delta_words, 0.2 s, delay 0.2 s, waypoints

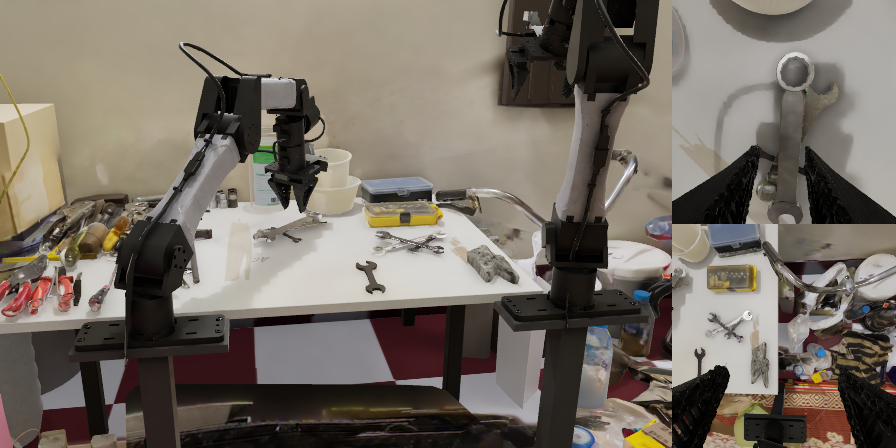R 365 146 1178, -8 90 43, 99 3 12, 94. L -91 402 1332, 1 99 17, 86 8 -51, 41. Camera 456, 0 32 95, 100 0 0

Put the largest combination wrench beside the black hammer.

R right 0 L right 1 up 4 near 1 tipaway 0 open 1
